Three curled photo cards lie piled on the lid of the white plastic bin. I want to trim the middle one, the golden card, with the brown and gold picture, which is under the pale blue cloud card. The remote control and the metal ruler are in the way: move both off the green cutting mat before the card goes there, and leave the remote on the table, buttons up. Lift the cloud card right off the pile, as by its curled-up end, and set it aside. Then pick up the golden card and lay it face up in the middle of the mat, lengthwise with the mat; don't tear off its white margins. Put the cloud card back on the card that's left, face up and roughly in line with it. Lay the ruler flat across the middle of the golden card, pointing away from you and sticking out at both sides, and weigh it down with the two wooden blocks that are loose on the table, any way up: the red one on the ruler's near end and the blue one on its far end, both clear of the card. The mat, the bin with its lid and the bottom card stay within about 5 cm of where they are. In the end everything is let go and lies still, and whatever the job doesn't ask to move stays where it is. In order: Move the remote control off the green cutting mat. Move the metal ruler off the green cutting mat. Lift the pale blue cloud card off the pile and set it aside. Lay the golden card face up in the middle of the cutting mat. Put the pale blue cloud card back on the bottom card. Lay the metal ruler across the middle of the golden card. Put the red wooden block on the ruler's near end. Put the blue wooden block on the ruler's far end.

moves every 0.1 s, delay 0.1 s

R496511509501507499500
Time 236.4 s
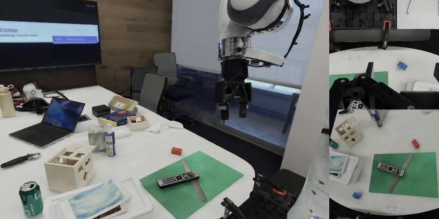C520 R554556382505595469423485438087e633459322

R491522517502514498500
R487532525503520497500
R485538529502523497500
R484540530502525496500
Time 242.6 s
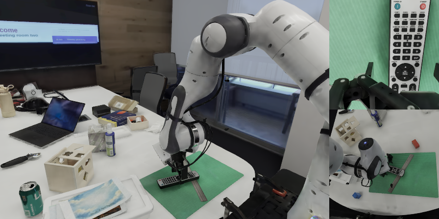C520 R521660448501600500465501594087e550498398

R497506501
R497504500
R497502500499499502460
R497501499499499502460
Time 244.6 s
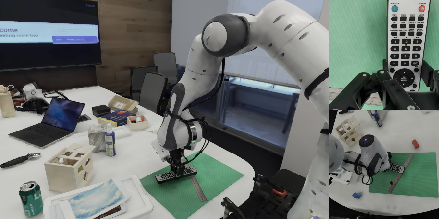C520 R516656453498600501462499592050e551497399

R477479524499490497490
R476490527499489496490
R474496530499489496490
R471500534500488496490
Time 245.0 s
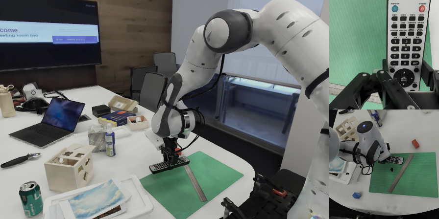C520 R508648460497600499454499589049e552496399

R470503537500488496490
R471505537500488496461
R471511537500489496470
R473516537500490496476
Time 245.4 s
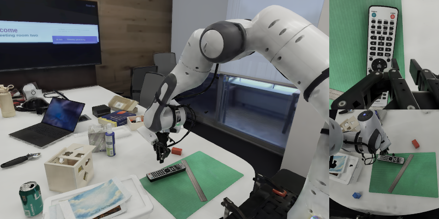C520 R499648469497600499444499583019e550502401

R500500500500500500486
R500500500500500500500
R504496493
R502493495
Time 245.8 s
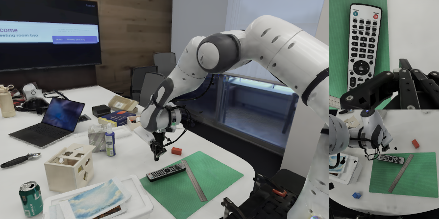C520 R495651474497600499441499581000e549508403

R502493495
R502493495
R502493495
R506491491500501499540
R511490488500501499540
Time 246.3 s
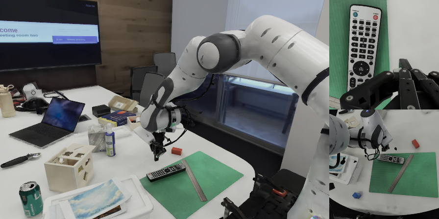C520 R495650474496600499441498581001e550508403

R516490484500502499540
R520492481500504499540
R523494478500505498540
R523495477500507498540
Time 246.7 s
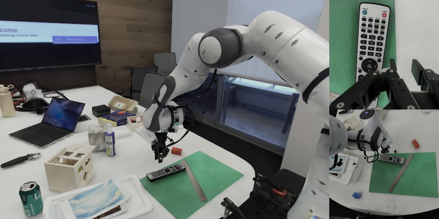C520 R499649471497600499442499582038e550504402

R520495479500507498540
R517495481500507498540
R514495484500507498531
R512495487500506498522
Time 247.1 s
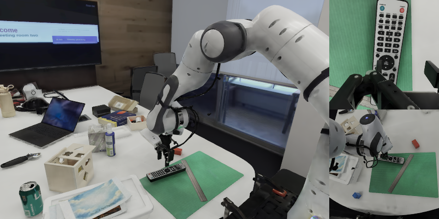C520 R504650466497600498445500584074e551501401

R510495489501506498513
R510495490501506498500
R510495490501506497500
R509495491501505497500
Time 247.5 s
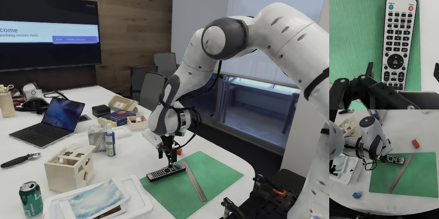C520 R507650463498600498448501585087e552499400

R507495494501505498500
R505495497502504498500
R504495498502504498500
R503495499502503498500
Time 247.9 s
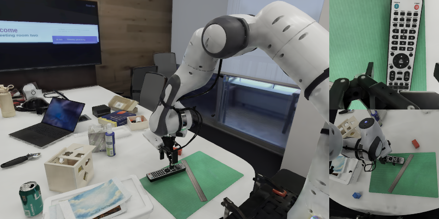C520 R508650462499600498449501586087e551498399

R502495499501503498500
R502495499501503498500
R502496499501503499500
R501497498
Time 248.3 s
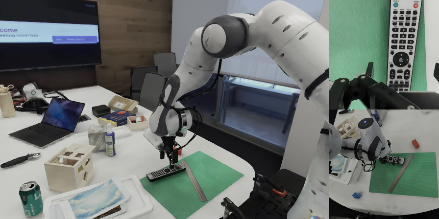C520 R508649462500600499451501587087e551498399

R501498498
hold
hold
hold
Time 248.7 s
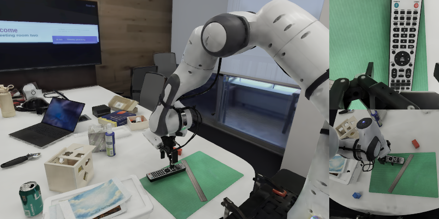C520 R509648462500600499452501588087e550497398

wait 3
R499513502
R499525503
R498533505
R496538507500501500500
R493536508
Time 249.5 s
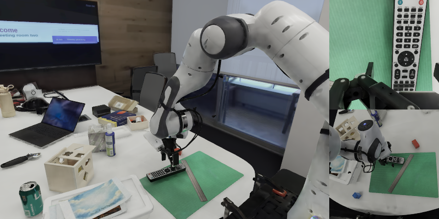C520 R510653461501600499452501588087e550500398

R492532509
R491526508
R491521508
R491516507
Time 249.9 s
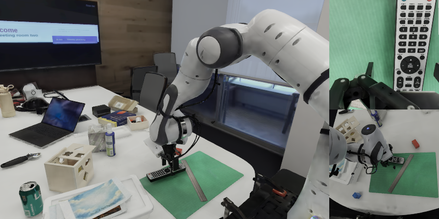C520 R510659461502600499453502588087e548504400

R492513507
R492510506500500502460
R493509506500500502460
R493509505500500502460
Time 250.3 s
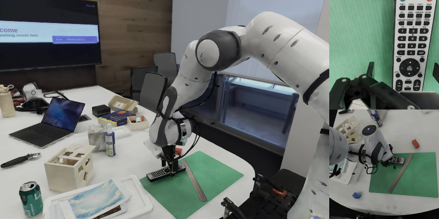C520 R510660462502600499453501588080e548506400

R493509505500500502460
R495509505500500502460
R497508503500500501460
R499506502500500500460
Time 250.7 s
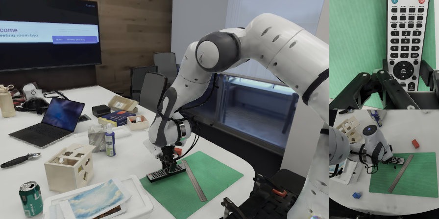C520 R508661463500600499453500588049e548507401

R499506501500499500460
R499506501500499500460
R499506501
R499506501
R499506501
R499506501
R494486506500498500490
R490465510500496500490
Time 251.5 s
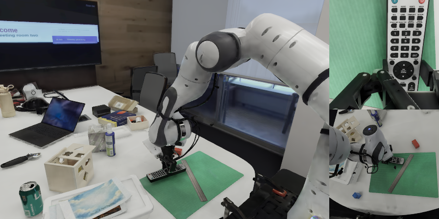C520 R508661463500600500453500588049e548507401

R480465519499493500490
R475467525499489499490
R477475525498488498490
R477488528499487497490
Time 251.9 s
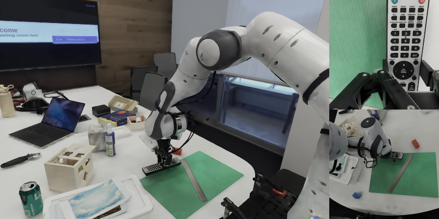C520 R501654469497600500450498586049e548506401

R477500530499486497490
R477508530499487497490
R485510523499490497490
R488515519499492497490
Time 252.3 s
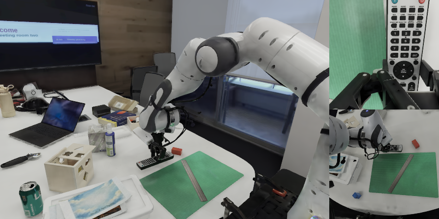C520 R493652477497600500442499581049e548512403

R491516515499493497490
R491515513500494497490
R492513511500494497490
R494509509499495497490
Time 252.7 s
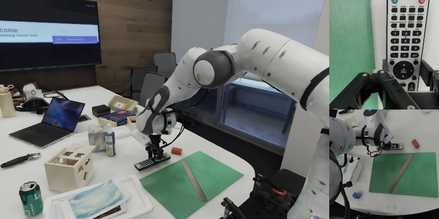C520 R490658480497600500440499580049e548520404

R497507506499495497490
R500506505499496497490
R502506504499496497490
R502505502499496497490
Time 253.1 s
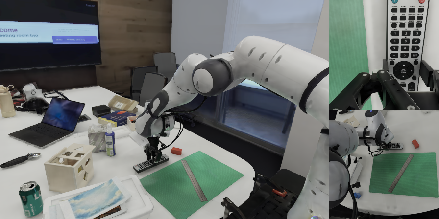C520 R489660481497600500439499579049e547525405

R502504502499496497490
R502505501499496497490
R503505500500496497490
R503505500500496497490
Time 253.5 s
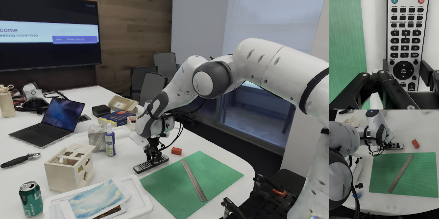C520 R488661482498600499439499579049e547527405

R504505500500496497490
R504505500500496497490
R504505500500496497490
R504505500500496497490
R504505499500497497490
R504505499499498498490
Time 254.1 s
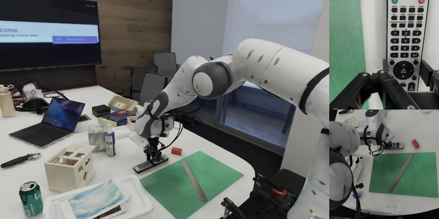C520 R488661482498600500438499578049e547527405

R504505498
R504505498
R504505498
R504505498
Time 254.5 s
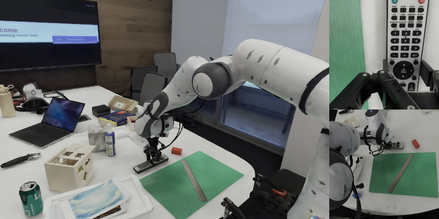C520 R488661482499600500438499578049e547527405

R504504498499498498529
R504504498499498498529
R508481496500496498529
R511457495500494499522
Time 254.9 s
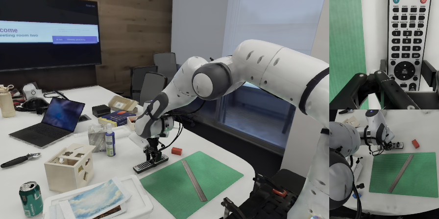C520 R489662482499600499437500577064e548526405

R517448492500489499510
R526446487499486499500
R537459479499481499493
R545472473499478499500
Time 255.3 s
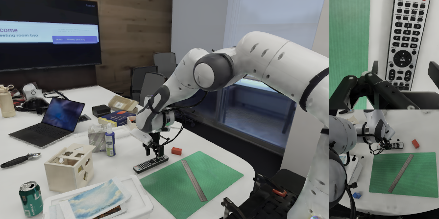C520 R492653482500600500427500569074e549518405

R549482468499475500494
R550487466499473501500
R549487465499473501494
R549485466500472501500
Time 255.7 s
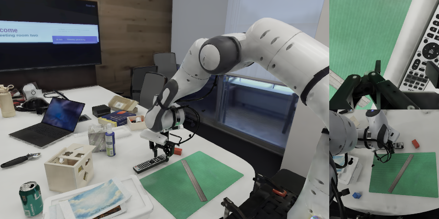C520 R505653477501600499412501548068e554508407

R548483466500472501493
R547482466500472501500
R547483466500473501494
R546485467500474501500
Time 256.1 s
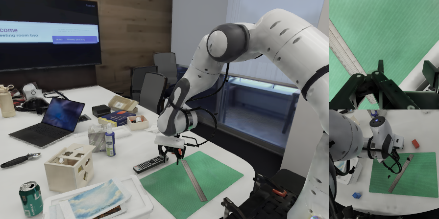C520 R516654472501600499403502525061e559502408

R546489468500475501495
R543491470500477501500
R532490475500483501500
R527492478501487501500
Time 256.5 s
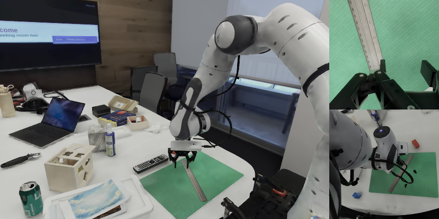C520 R528655465502600498400502501055e565498410

R522492481501489502500
R520493482501490501500
R518492484501491501500
R516491487501493501500
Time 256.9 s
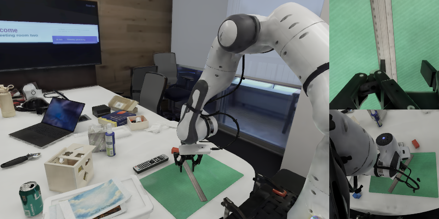C520 R534658462502600498401502490055e567497412

R514491488501494501500
R513491489501495501500
R512491489501495502500
R512492490501495502500
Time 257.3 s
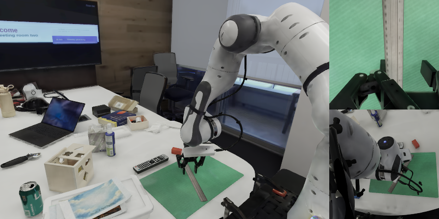C520 R537659460502600498401502483055e569497413

R512492490501496502500
R509491492501497501500
R507490493
R504489493
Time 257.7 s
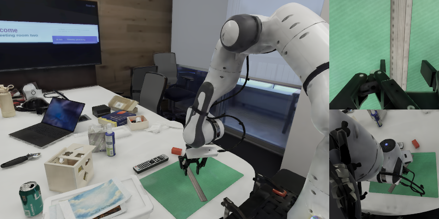C520 R539660459502600498402501481055e570497413

R504489493
R504489494
R504489494
R505489494
R505490495
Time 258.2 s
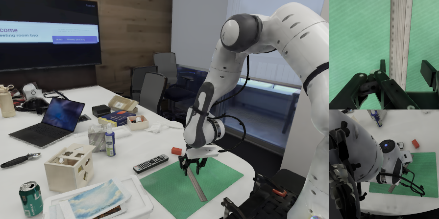C520 R539659459501600499402501480055e570497413

R504492496
R503496498
hold
R500502501
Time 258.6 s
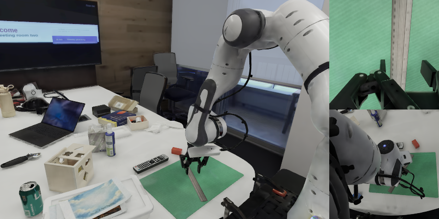C520 R540656457501600499402501480055e571494412

R500503502
R499503502
R499503502
R499503502
R499503502
R499503502
R499503502
R499503502
R499503502
R499503502
R499502502
R499501502
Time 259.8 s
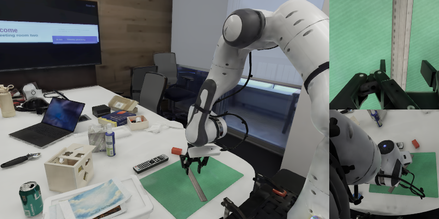C520 R540657457501600499402501480055e571494412

hold
hold
hold
hold
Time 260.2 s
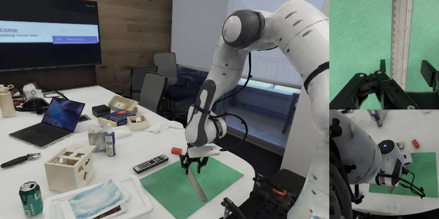C520 R540657458501600499402501480055e571495412

hold
R501503499
R501506499
R501507500
R501509500
R500510501
R500509501
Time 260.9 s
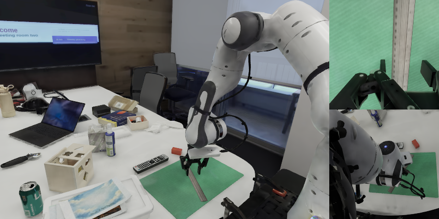C520 R541659458501600499402501480055e570496413

R499509501
R499509502
R499509502
R499509502
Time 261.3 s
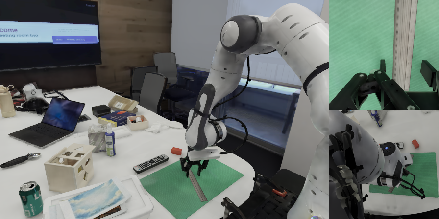C520 R541661458501600499402501480055e570498414

R499508501
R499508501
R499507501
R499507501
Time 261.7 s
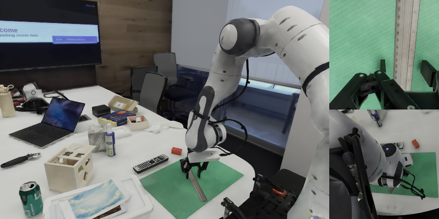C520 R541663458501600499402501480055e570500414

R499507501
R499508501
R500500500
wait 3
R500500500500500500460
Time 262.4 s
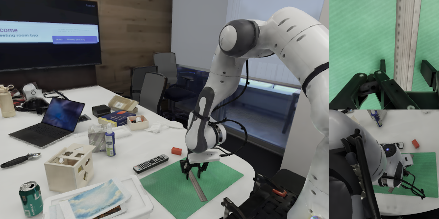C520 R541664458501600499402501480056e569500414

R500500499500500500460
R500500499500500500460
R503499498499500499460
R504500497499501499466
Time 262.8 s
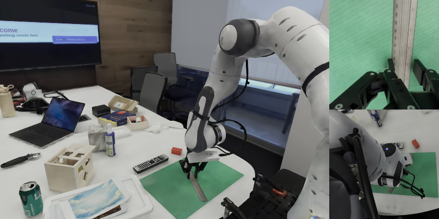C520 R540663458500600500402500479030e569500414

R503500496499500499470
R503500496499500499470
R503500496499500499470
R503500496
R503500496
R503500496
R503500496
R507477499
R510454502499499499490
R519448512499496499490
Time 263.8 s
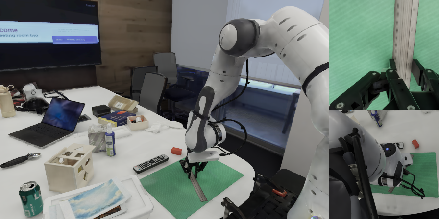C520 R541662458501600500402501479030e571498414

R526448520499493500490
R527459519499493500490
R531473521499492501490
R531485522499491501490
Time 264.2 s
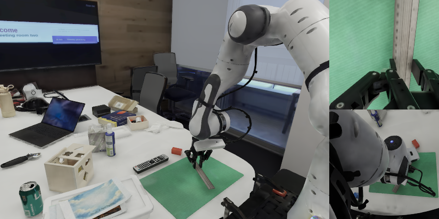C520 R548651465502600500404502474030e576491413

R530491524499490502490
R530493528499490502490
R529494533499489502490
R527494535499489502490
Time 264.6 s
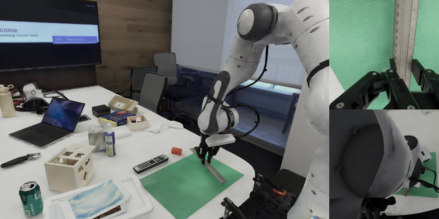C520 R561650472502600500407502463030e585490415

R526496537499489501490
R526499538499489501490
R525500538500490502490
R526501539500490502490
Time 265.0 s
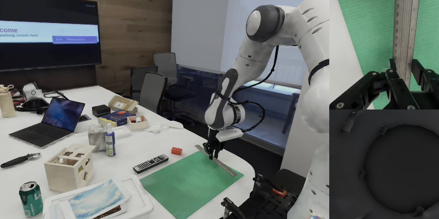C520 R572649481503600499412502453030e593491418

R527501540500489502490
R527501540500489502490
R526506540500490502490
R525510539500491502490
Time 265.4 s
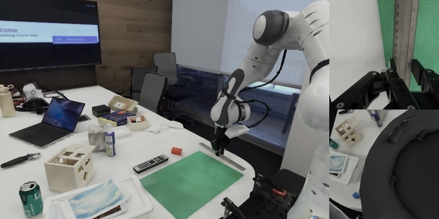C520 R582649491502600499417502444030e601495421

R521513535500492502490
R514518530500495502490
R507520524500497502490
R502519520
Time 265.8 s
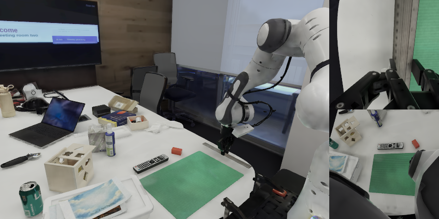C520 R590654497502600499421501439030e605501424

R500516518
R499510516
R498508514
R498506512
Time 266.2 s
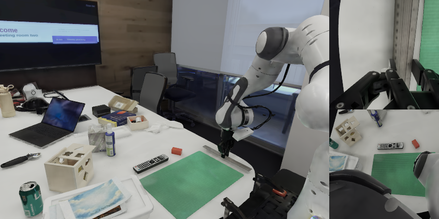C520 R591659499502600499421501438030e606506426

R497506511
R497506510
R497506510
R497506510
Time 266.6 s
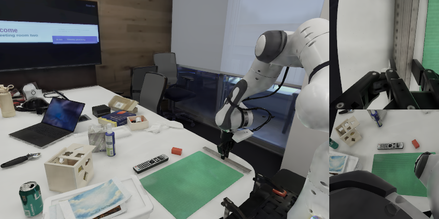C520 R591661499502600499421501438030e606508426

R497503510
R497501510
R497499511
R497497511
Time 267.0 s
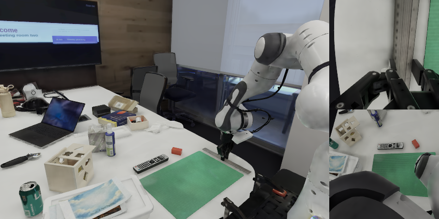C520 R591663499502600498421500438030e606510427

R497497510
R497497508
R498499504
hold
